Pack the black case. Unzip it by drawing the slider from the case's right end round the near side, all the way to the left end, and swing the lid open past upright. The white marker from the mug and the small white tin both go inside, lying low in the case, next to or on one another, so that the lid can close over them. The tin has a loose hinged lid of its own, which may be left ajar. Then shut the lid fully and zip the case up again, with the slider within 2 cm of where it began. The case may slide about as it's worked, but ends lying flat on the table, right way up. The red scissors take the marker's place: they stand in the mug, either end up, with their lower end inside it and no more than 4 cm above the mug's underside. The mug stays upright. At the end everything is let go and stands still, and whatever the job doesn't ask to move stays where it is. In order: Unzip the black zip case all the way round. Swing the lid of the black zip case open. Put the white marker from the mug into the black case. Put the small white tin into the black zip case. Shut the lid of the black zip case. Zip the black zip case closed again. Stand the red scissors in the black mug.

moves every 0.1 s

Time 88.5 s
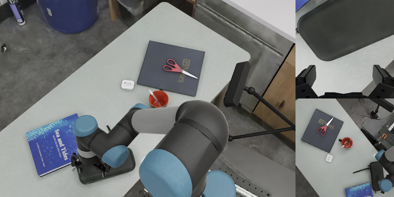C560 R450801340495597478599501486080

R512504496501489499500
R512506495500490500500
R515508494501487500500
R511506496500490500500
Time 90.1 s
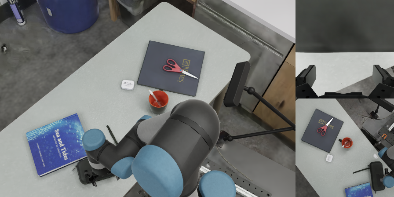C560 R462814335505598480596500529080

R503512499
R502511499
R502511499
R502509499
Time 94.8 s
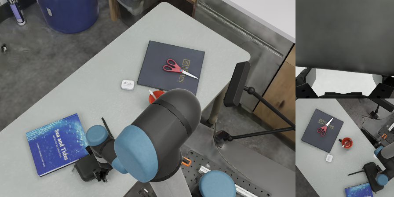C560 R469824346513598483578500562080

R504498505500495500500
R504498506500495500500
R503498505500495501500
R503499505501496501500
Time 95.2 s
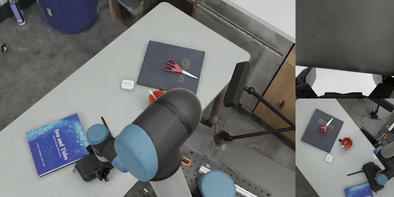C560 R470824347514598484574500567080

R503499505501495501500
R502499505501496500500
R502498504500497500500
R501498504500497500500
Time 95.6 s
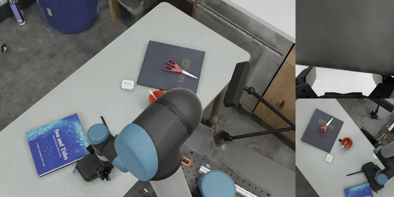C560 R471824349515598485571500570080

R501498504
R501499504500497500500
R501499504
R501499504501497501500
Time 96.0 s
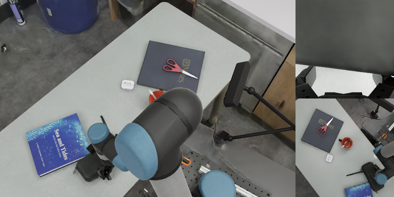C560 R472824349516598485569500573080

R501499504501497501500
R501499504500497500500
R501498504500498500500
R501499504500498500500
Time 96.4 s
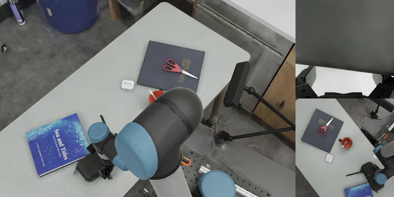C560 R472824350516598486566500575080

R501499504501497501500
R501499504
R501499503500498500500
R500499502
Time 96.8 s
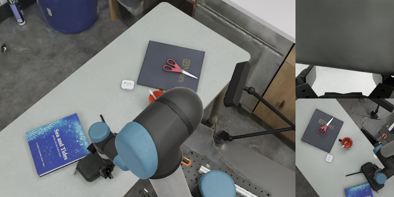C560 R473824351516598486564500577080

R500499502
R499499502
R499499502
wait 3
R500499502
R500499503
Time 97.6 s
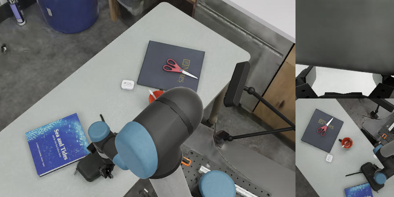C560 R473823352516598486564500577080

R499499504
R499500504
R500500504
R500500503
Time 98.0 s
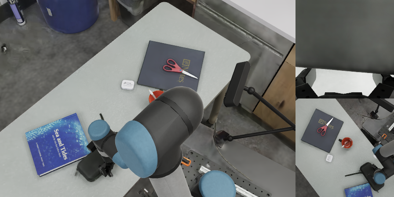C560 R472823353516598486564500577080

R500500502
R500500502
R501501502
R501501503
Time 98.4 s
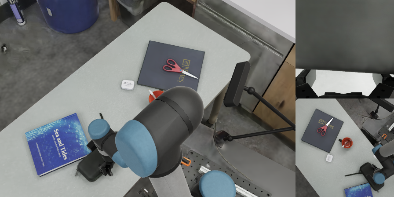C560 R472823354516598486564500577080

R500501503
R500501502
R500501502
R501501502
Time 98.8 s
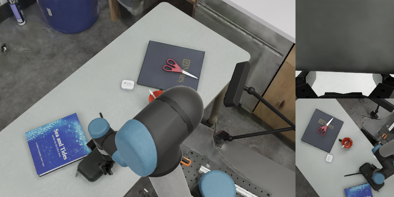C560 R472823355516598487564500577080

R501501502
R501501502
hold
hold
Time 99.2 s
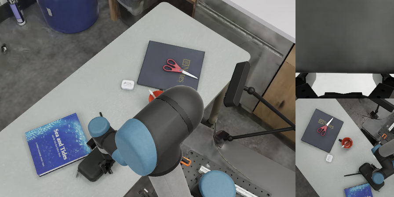C560 R472823356516598487564500577080

R501502499
R501502499
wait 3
R500501497500501500500
R500501495
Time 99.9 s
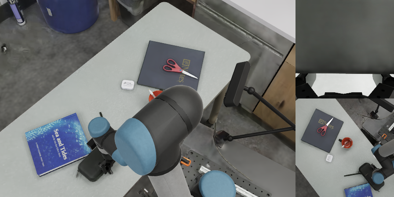C560 R472823355516598486564500577080

R498502492
R496504491
R497503493
R499502496
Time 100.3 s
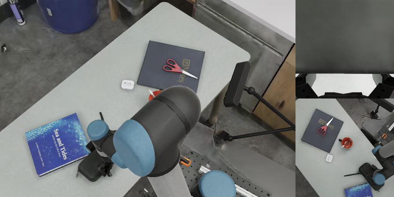C560 R471824353516598486564500576080

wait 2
R498500500
R496499501
R496499502
R496499502
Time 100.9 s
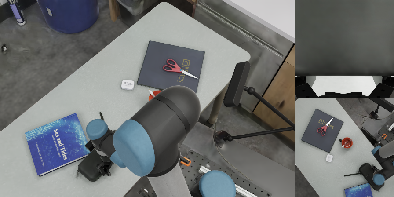C560 R470824354516598486565500576080

R496496502
R496492502
R496488503
R495486504
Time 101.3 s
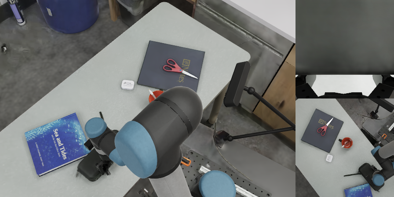C560 R470822354517598486564500576080

R494486504501501502500
R493486504502501503500
R493487505507501508500
R492487506512500513500
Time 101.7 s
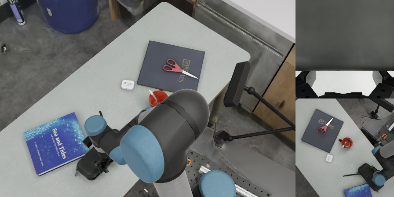C560 R468817356511599490565500576080

R492488506515500517500
R492488506515500518500
R493489506515500517500
R493489506515500517500
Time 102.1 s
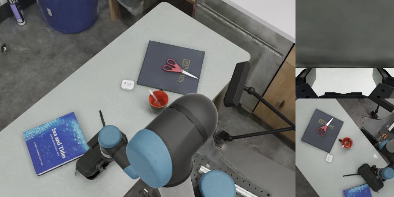C560 R465814358490599509565500576080

R492490507514500517500
R493490506514500517500
R492489506512500514500
R492488506509500511500
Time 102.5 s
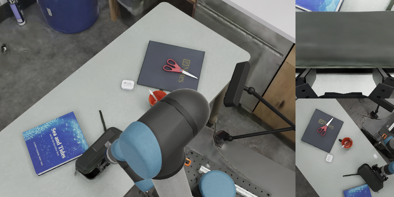C560 R463810360471592525565500576080

R493490506506500507500
R494490505503500504500
R493489505
R493489505
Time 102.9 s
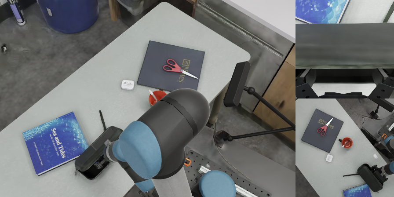C560 R460806363467590529565500576080

R492490506
R492490507
R490488508
R490488508500500500500
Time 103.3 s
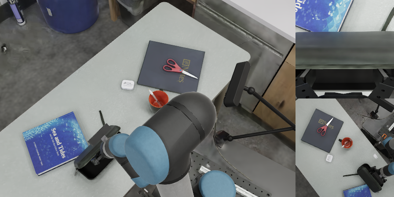C560 R457803365467590528565500576080

R489489508499500499500
R489490509
R492492506
R492493507499500499500
